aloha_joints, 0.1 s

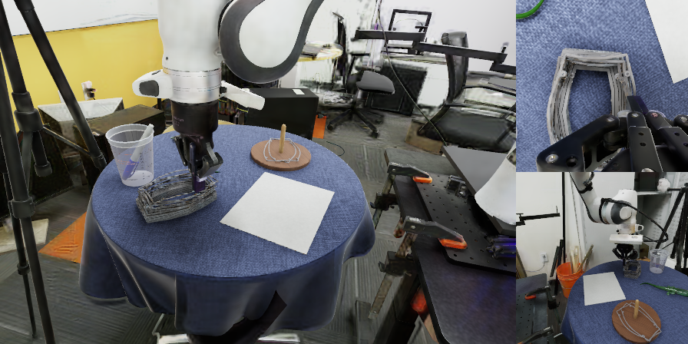R joints -5 35 15 -113 -16 145 -32, 601 110 58, 0 0 -100, -78 62 0, 2. Camera 413 556 378, 15 -84 -52, -98 -21 6
[-0.091, 0.608, 0.269, -1.969, -0.274, 2.532, -0.564, 0.02]

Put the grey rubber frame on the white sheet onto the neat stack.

[-0.088, 0.625, 0.268, -1.953, -0.276, 2.531, -0.565, 0.00]
